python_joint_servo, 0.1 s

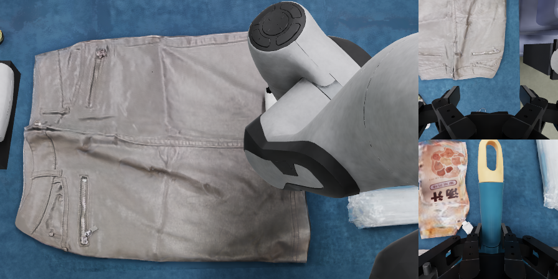R joints 30 19 -17 -137 -28 146 82, 473 -195 52, -1 -36 -93, -100 -1 1, 25. L joints 0 -42 0 -154 -1 112 46, 327 246 315, 0 -1 -100, -100 2 0, 85. Camera 152 0 869, 34 0 -94, -1 -100 0
right.servo_j([0.518, 0.324, -0.289, -2.383, -0.481, 2.547, 1.436])
right.gripper.move(0.025)
left.servo_j([-0.003, -0.727, -0.005, -2.681, -0.011, 1.955, 0.799])
left.gripper.move(0.085)

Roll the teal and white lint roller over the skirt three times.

right.servo_j([0.496, 0.327, -0.310, -2.402, -0.511, 2.594, 1.413])
right.gripper.move(0.000)
